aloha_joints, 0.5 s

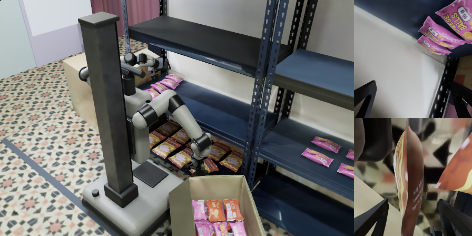R joints -17 55 -69 -90 -21 28 -33, 244 -270 152, -4 -2 -100, 100 5 -4, 59. L joints 50 108 120 -141 8 -5 -77, 393 148 755, 77 1 -64, -32 87 -37, 89. Camera -892 -1052 1592, 63 53 -56, 65 -76 0
[0.866, 1.892, 2.087, -2.465, 0.144, -0.084, -1.350, 0.99, -0.292, 0.958, -1.201, -1.563, -0.370, 0.480, -0.581, 0.65]

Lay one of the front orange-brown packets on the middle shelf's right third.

[0.866, 1.892, 2.087, -2.465, 0.144, -0.084, -1.350, 0.99, -0.253, 0.843, -1.181, -1.382, -0.387, 0.401, -0.551, 0.51]
